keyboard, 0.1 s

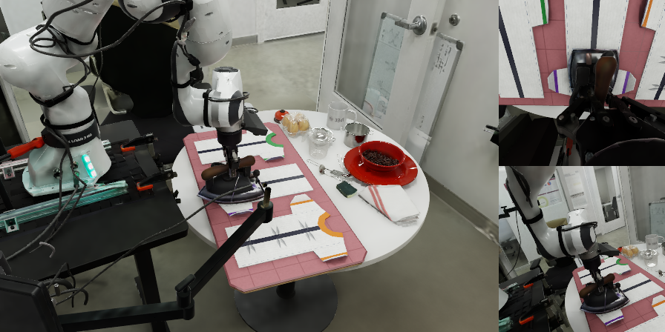R -54 787 1046, 2 100 -1, 31 -2 -95, 26. Camera 894, 0 59 81, 100 0 0

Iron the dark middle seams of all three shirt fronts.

> r9 x26
